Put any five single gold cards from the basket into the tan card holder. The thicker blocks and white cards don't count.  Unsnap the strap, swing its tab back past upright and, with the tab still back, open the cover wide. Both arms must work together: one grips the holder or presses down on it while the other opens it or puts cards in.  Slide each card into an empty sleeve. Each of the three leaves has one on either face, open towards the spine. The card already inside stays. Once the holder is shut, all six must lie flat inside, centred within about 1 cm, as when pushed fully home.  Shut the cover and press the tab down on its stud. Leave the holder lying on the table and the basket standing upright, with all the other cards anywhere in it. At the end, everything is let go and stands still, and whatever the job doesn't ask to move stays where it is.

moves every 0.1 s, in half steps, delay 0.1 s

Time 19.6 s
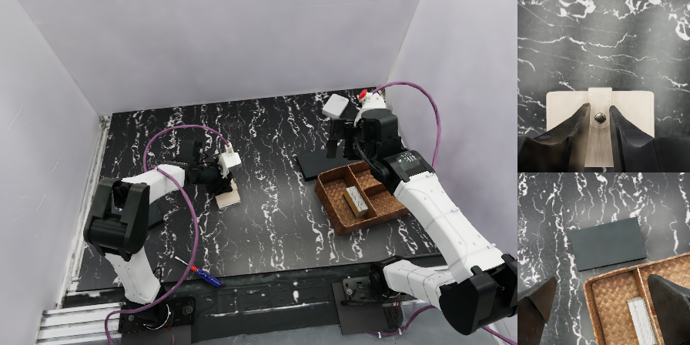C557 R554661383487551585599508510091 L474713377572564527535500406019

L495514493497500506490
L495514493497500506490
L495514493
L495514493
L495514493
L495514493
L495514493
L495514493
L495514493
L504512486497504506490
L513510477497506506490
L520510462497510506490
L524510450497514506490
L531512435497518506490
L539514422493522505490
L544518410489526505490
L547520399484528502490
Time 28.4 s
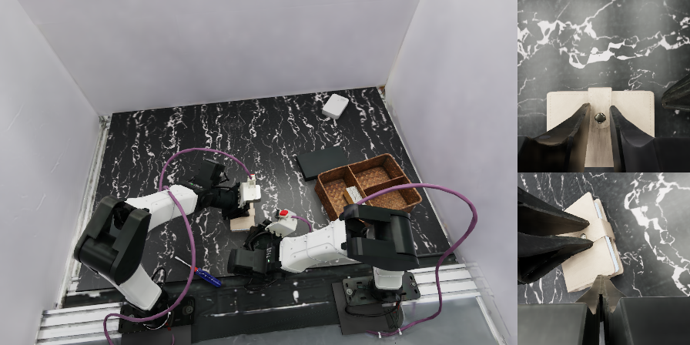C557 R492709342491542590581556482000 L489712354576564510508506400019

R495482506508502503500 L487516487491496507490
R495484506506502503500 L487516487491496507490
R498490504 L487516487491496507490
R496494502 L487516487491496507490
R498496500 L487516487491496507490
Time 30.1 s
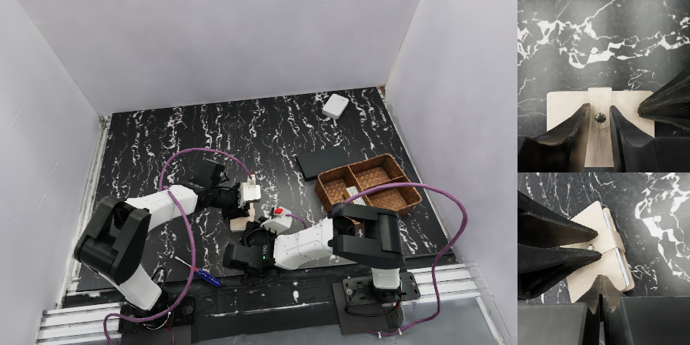C557 R489711346492538592581556484000 L489712354576564510508506400019

R489522507496496504500 L487516487491496507490
R493526507496498504500 L487516487491496507490
R497532506494498501500 L487516487491496507490
R501530506494498499500 L487516487491496507490
R504526504494498499500 L487514487491496507490
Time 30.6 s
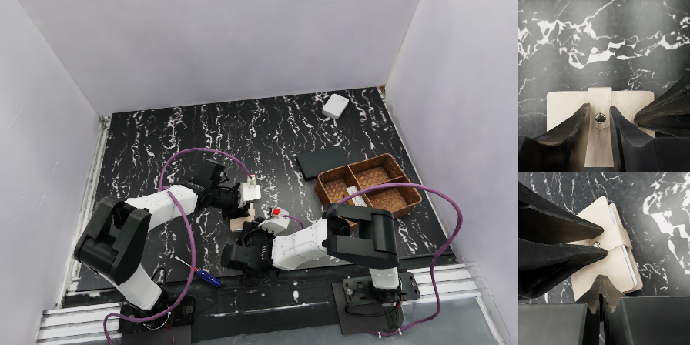C557 R487712347490537593580558485000 L489712354576564510508506400019

R506526505492498497500 L487514487491496507490
R508526505492498497500 L487516487491496507490
R508526505492498497500 L487516487491496507490
R508526505492498497500 L487516487491496507490
R508526503492498497500 L487514487491496507490
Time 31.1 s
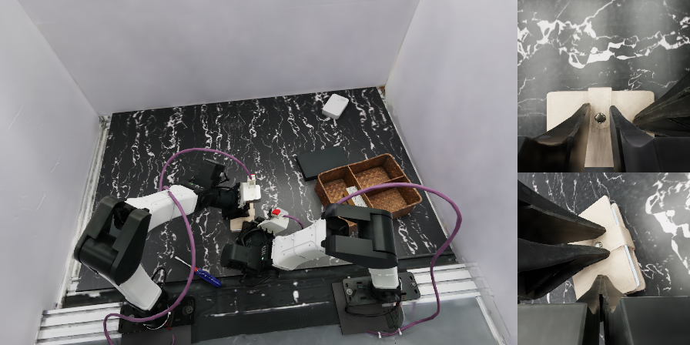C557 R486712347490536593579559485000 L489712354576564510508506400019

R510526501492498495500 L487514487491496507490
R510524501493498493500 L487514487491496507490
R510524499493498493500 L487514489491496507490
R510524499493498493500 L487514487491496507490
R510524499493498491500 L487514487491496507490
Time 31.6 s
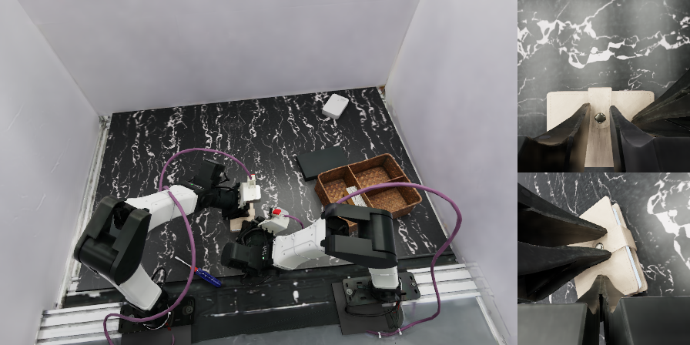C557 R486712348489536593578561485000 L489712354576564510508506400019

R510522499493498491500 L487514487491496507490
R510522499495498491500 L487514487491496507490
R510522499495498491500 L487514487491496507490
R510522499495498491500 L487514487491496507490
R510522499493498491500 L487514489491496507490
R510522499493498491500 L491508491490496517490
R510522499493498491500 L494500495489494527490
R510522499495498491500 L498494498488494537490
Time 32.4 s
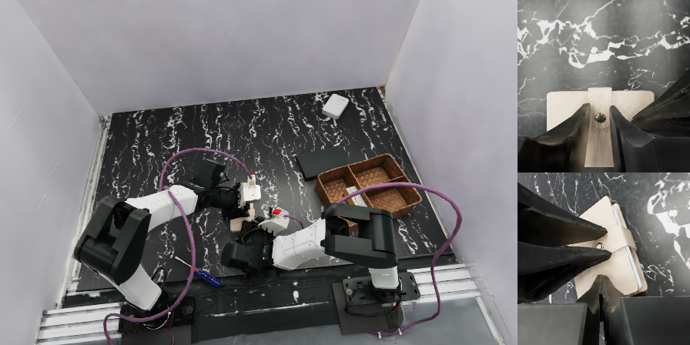C557 R486712348489536593578561486000 L489712354574566510508506400019

R510522499495498491500 L502488502487492541490
R510522499493498491500 L504484504487492541490
R510522499493498491500 L503478506490492539490
R510524499493498491500 L505476507491492541490
R512522499493498491500 L507474507493490546490
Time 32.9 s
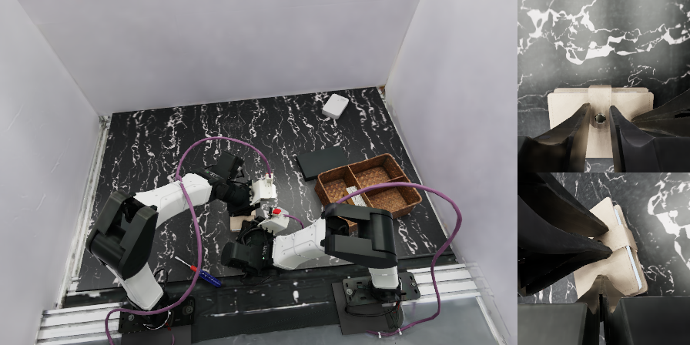C557 R486712348489536593578561486000 L490712354557582506507503400019

R512522499495498491500 L509472507493490549490
R512522497495498491500 L509468509495488550490
R512522497495498491500 L513468509495488548490
R510522497493498491500 L515468510497488542490
R510524497493498491500 L513466509500488532490
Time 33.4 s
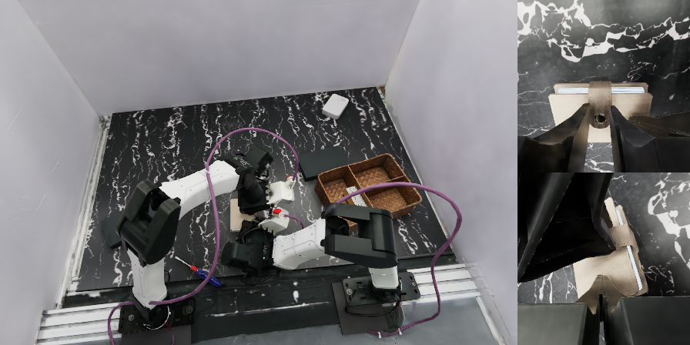C557 R486712348489536593578561486000 L492712354527596502505500400019

R510524497493498491500 L515466510501488524490
R512522497493498491500 L519466510502488520490
R512522497493498491500 L523466511502488520490
R512522497493498491500 L525464511502488518490
R512522497493498491500 L523464511503488508520
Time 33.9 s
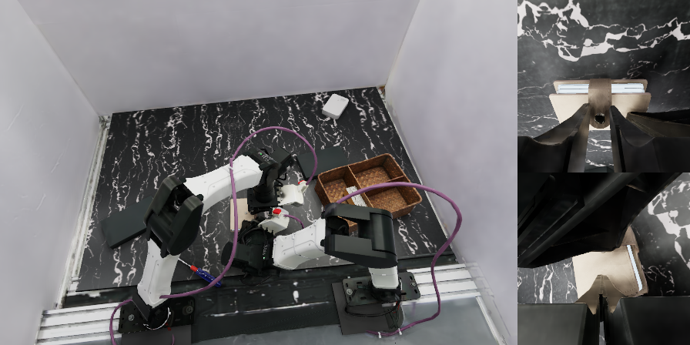C557 R486712348489536593578561486000 L493712354505600500505500400019

R510522497493498491500 L521464510504488498520
R512522497495498491500 L517466512507490493517
R512522497495498491500 L517468528511490489500
R512522497495498491500 L517468530511490489500
R510522497493498491500 L517468530511490489500
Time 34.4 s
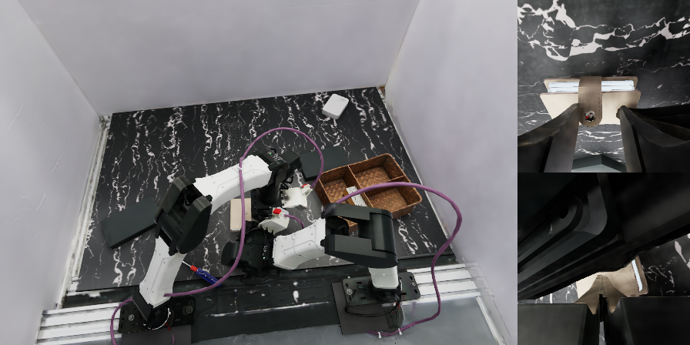C557 R486712348489536593578561486000 L494711352499600497506497400039

R512522497493498489500 L517472528511490489500
R513524495493498489500 L515480528511494489500
R513522495495498489500 L513490526511498491500
R511520495495498489500 L515492526513500491500
R510518497495498491500 L515492526513500491500
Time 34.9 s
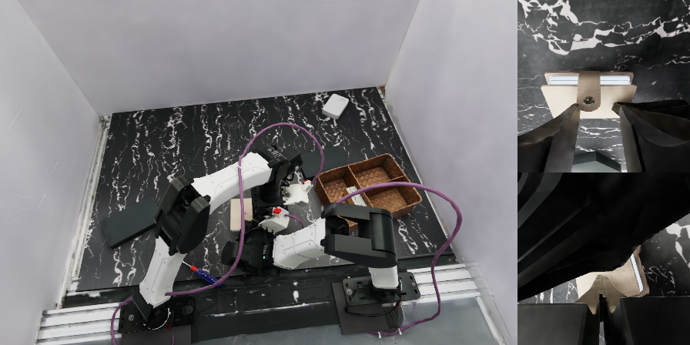C557 R486712348489536593577562485000 L495708352500600496510496401039

R510518497495498491500 L512492523511502493500
R510518497495498491500 L510492521511502495500
R510518497495498491500 L504492517508502497500
R510520497495498491500 L501494512506502499500
R510518497495498491500 L497494508
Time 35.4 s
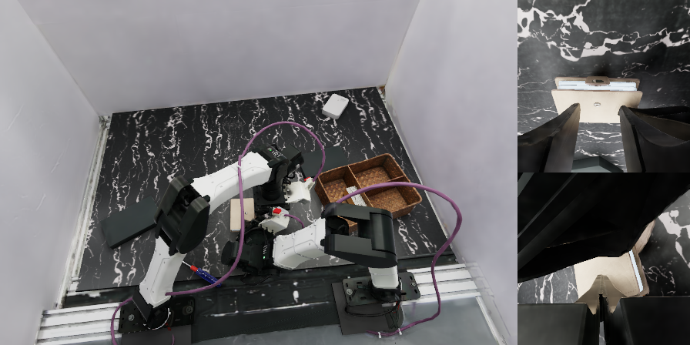C557 R486712348489536593577562485000 L497708354503600500510499401039

R510518497495498491500 L496494504
R510518497495498491500 L496494502
R510518497495498491500 L496496500
R510518497495498491500 L496498500
R510520497495498491500
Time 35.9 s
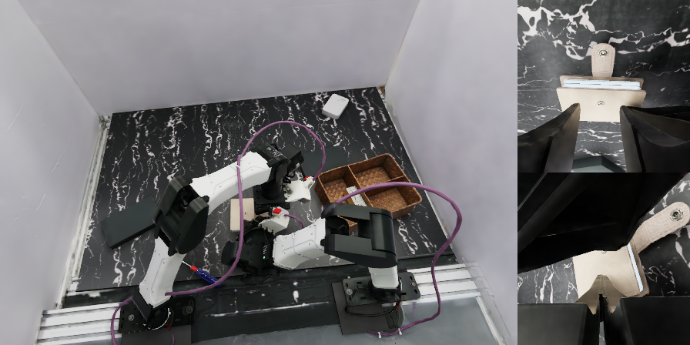C557 R486712348489536593577562485000 L497707355503600502510502400039

R510518497495498491500 L496502498
R510518497495498491500 L498504498
R511518495495498491500 L498504496
R510518497495498491500 L498504496
R510520497495498491500 L498504496
R510520497495498491500 L498504496
R510518497495498491500 L498504496
R510518497495498491500 L498474496498498502518
R510520497495498491500 L498444498498500502518
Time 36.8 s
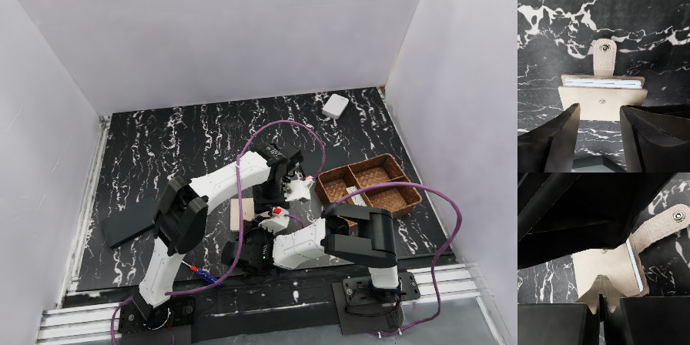C557 R486712348489536593577562485000 L497707355503600502509502400043

R510520497495498491500 L500444498498500500513
R509520495495498491500 L499460490
R509520495495498491500 L494490479492500503500
R509518495495498491500 L496500479492500503500
R509518495495498491500 L502500486494500501500
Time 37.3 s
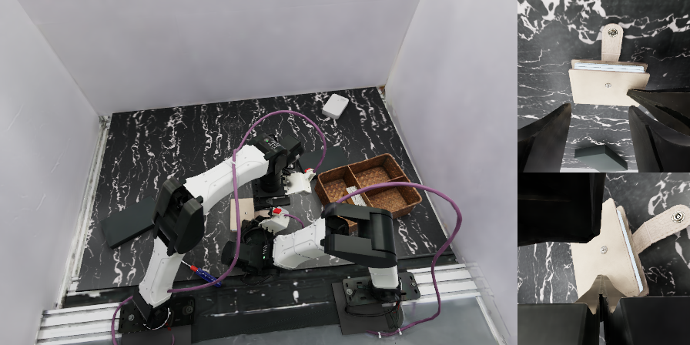C557 R486712348489536593578561485000 L496700356503600503510503401056

R509520495495498491500 L503500488
R511520495495498491500 L505500490
R509520495495498491500 L505502490
R509520495495498491500 L505502492
R509518495495498491500 L503502492
R509518495495498491500 L503500494
R509520495495498491500 L501502494
R509520495495498491500 L501502494
R509520495495498491500 L500504496
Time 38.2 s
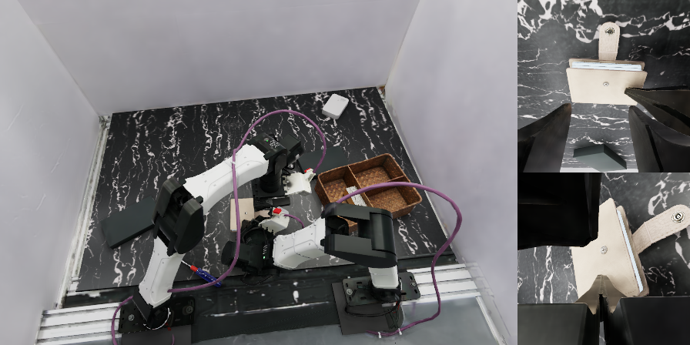C557 R486712348489536593577561485000 L496699356503600503510502401056

R509518495495498491500 L500504496
R508518497495498491500 L500504496
R509518495495498491500 L500504498
R509520495495498491500 L500504498
R509520495495498491500 L500504498
R509520495495498491500 L500504498
R509518495495498491500 L500504498
R509518495495498491500 L473502511498502498500
R509520495495498491500 L445500522499502494500
R509518495495498491500 L447500522499502494500
R511520495495498491500 L436496519504504480500
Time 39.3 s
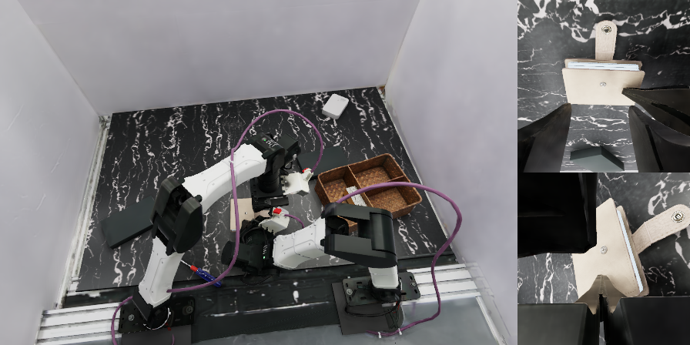C557 R486712348489536593577562485000 L492701355504600497512496401056

R508518497495498491500 L441490520512506465500
R509518495495498491500 L438490513517508454500
R509518495495498491500 L443484526522508444500
R509520495495498491500 L456488537527510441500
R509518495495498491500 L460496536525512440500
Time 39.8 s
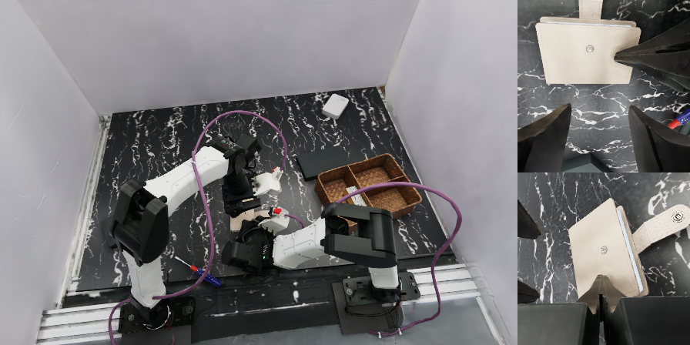C557 R486712348489536593577562485000 L477701352526597494514491401056

R509488495495498491500 L462500532524512442500
R509458495495498491500 L463498528524512442500
R508454497495498491500 L477494530525512454500
R509428495497498492500 L477492528525512456500
R502398496 L473492525525512454500
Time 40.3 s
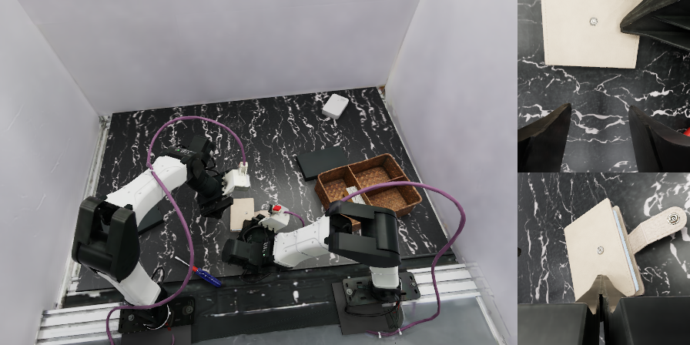C557 R488712348490540591580557484000 L468702352551586497512489401056

R494394497 L472496519522510462500
R489410511493496511540 L478498518515494473460
R490436521480490516540 L498498518510482485460
R491456525470480519540 L504504515503470490460
R490464521468472521528 L500506514497460492482
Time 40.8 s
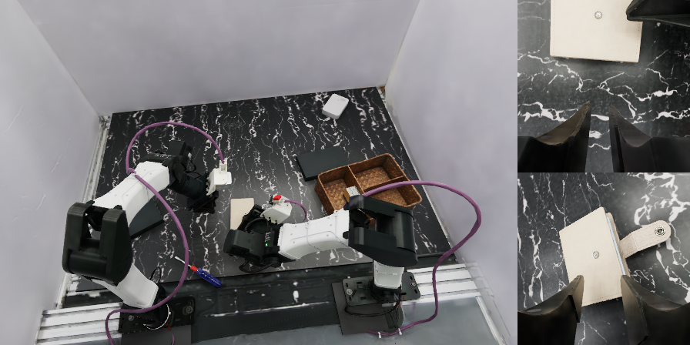C557 R491708349491551586585549480039 L464703352565576500515488402015

R481464510469464527525 L498508516495454491488
R467460504474458531515 L500508516493450491500
R460450502480452538500 L498508518493448491500
R458442501485448543500 L496506522493446491500
R454432499493446546500 L495506524493444489500
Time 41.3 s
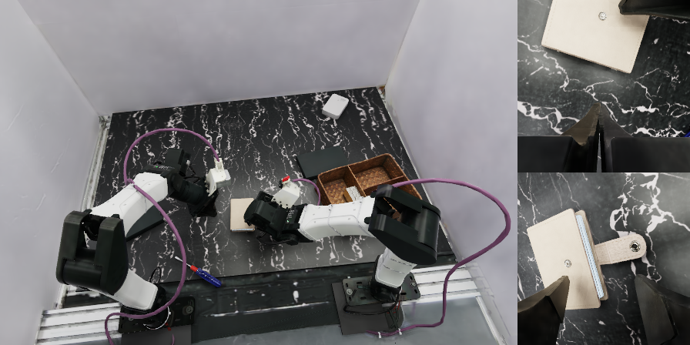C557 R497713351477571566587546481066 L465705349566574508537476410000

R452424501501444548500 L493508525493444489500
R452418499510442551500 L493508527493444489500
R456414499516442552500 L493508529495444489500
R453414503519456546500 L493506529495444487500
R451414507522470539500 L491506529495444487500
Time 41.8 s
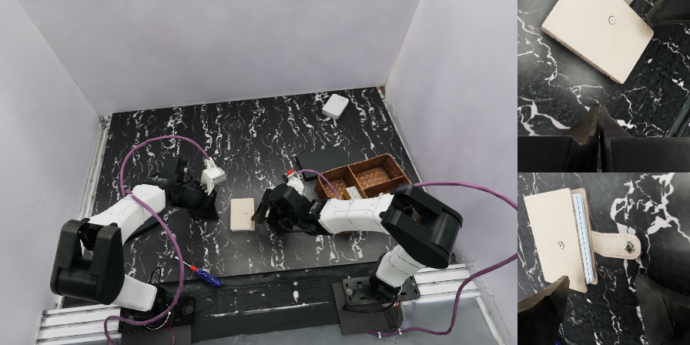C557 R499715350450573547582557498066 L466707347568572517559461429000

R449416508523484533500 L490506533495444487500
R452420513521492528500 L490506535497444488500
R460424516521496525500 L490506535498444486500
R462426518519498524500 L488506535498442486500
R464430518520500522500 L488502537498442484500
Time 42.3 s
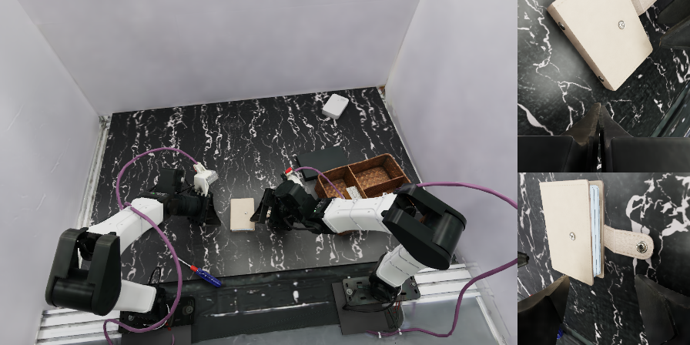C557 R497712349442569543578562506066 L467710345568568526571446454000

R468442515516500520500 L488502539498444484500
R477462512511502513500 L488500539498444482500
R487478509505502507500 L488500539500444482500
R493490509 L488498537500444480500
R497494508 L488496539500446480500
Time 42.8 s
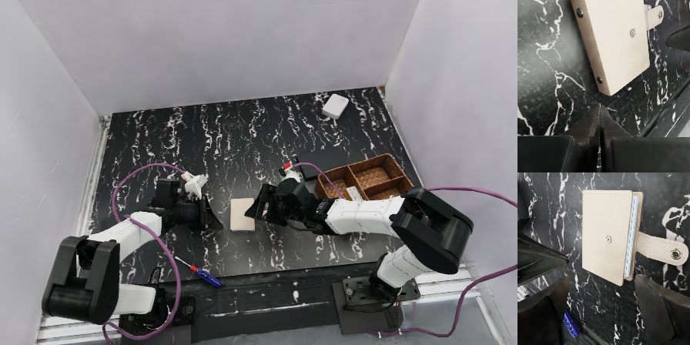C557 R493705350435560546572569511066 L468712343568564535572433483000

R497496506 L487492543507456487500
L485488547513468493500
L483486546518478500500
L483488542520484504500
L482492538519486506500
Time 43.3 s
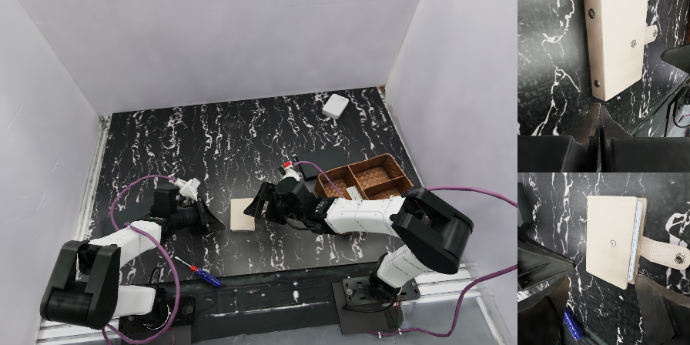C557 R492704352435559548572569512066 L469712344567561542567426500000

L482494536519488506500
R502504498 L482494532519490506500
R502504498 L487494527515492506500
R502504498 L494494517512496503500
R502504498 L499494512508500501500
